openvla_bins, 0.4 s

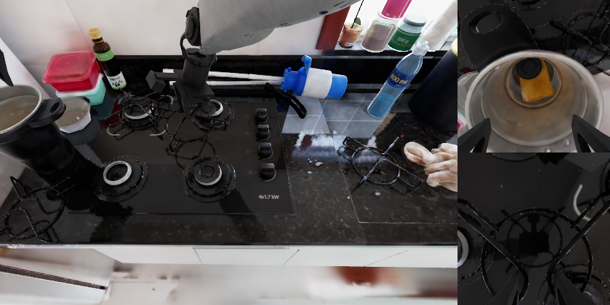R -110 -107 593, -31 67 67, -45 -73 52, 32. L -480 -122 455, 8 62 78, -36 75 -56, 73. Base. Head 0 54. Camera 542, 0 -59 -81

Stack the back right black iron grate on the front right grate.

175 141 128 124 136 134 0 174 127 118 131 132 135 210 128 128 128 128 128
